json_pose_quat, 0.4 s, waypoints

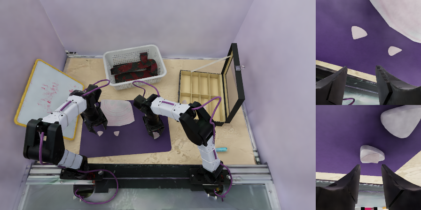R 203 -39 31, -5 -7 -100, 39 -92 5, 34. L 202 246 76, -1 0 -100, 57 -82 -1, 44. Camera -158 -18 990, 49 -2 -87, 3 -100 4
{"right": {"position": [0.203, -0.039, 0.031], "rotation": [0.030, 0.979, 0.197, -0.033], "gripper": 0.034}, "left": {"position": [0.202, 0.246, 0.076], "rotation": [0.004, -0.954, -0.300, 0.006], "gripper": 0.044}}

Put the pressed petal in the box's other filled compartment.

{"right": {"position": [0.208, -0.034, 0.043], "rotation": [0.020, 0.980, 0.197, -0.004]}}
